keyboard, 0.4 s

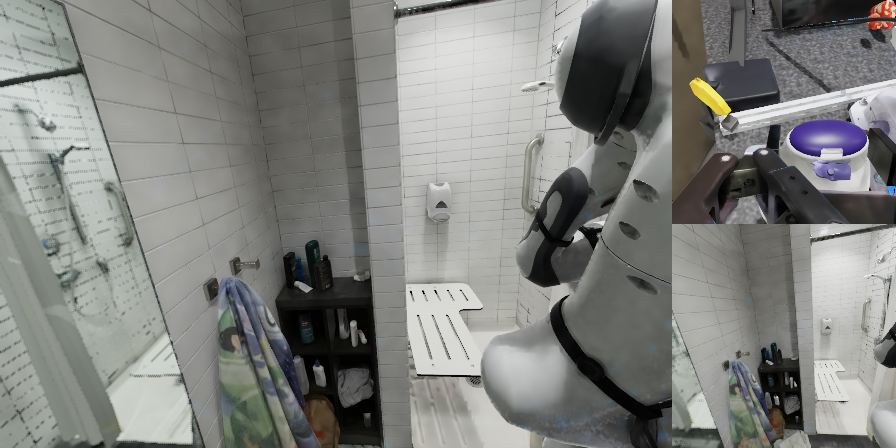R 467 440 277, -4 54 -84, -100 1 6, 62. Camera 757, -3 26 96, 99 11 0

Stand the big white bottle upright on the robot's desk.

> z11
